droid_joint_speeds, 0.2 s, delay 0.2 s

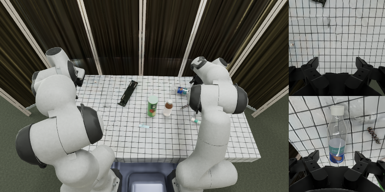R joints 3 34 -18 -103 43 128 17, 643 -338 101, 10 37 -93, -97 25 0, 80. L joints 53 -7 -31 -130 -6 124 72, 466 429 270, 1 -2 -100, -100 3 -1, 85. Camera -107 29 1114, 55 -1 -84, 1 -100 2

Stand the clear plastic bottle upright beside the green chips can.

[0.00, 0.00, 0.00, 0.00, 0.00, 0.00, 0.00, 0.06, -0.01, -0.01, 0.01, -0.01, -0.01, 0.02, 0.00, 0.00]
